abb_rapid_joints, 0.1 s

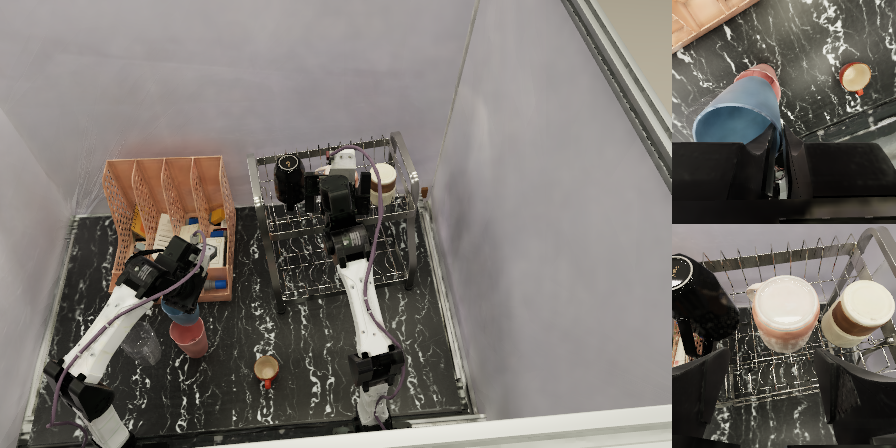R joints 11 98 127 -50 13 7, 450 -248 443, 94 -5 -33, -6 -100 -2, 88. L joints -36 99 113 -83 -4 -9, 276 105 269, 34 -17 -92, -45 -89 0, 5. Camera -320 -183 1419, 57 -5 -82, -8 -100 0
T_ROB_R: MoveAbsJ [11.1,97.7,127.1,-49.9,12.8,7.2], vmax, fine, tool0;
T_ROB_R: g_MoveTo 88.1;
T_ROB_L: MoveAbsJ [-35.5,98.7,113.4,-83.0,-3.5,-9.3], vmax, fine, tool0;
T_ROB_L: g_MoveTo 4.9;

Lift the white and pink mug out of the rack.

T_ROB_R: MoveAbsJ [10.3,99.8,128.2,-49.6,13.4,5.9], vmax, fine, tool0;
T_ROB_R: g_MoveTo 88.6;
T_ROB_L: MoveAbsJ [-35.1,98.0,108.9,-83.6,-3.3,-7.3], vmax, fine, tool0;
T_ROB_L: g_MoveTo 0.0;
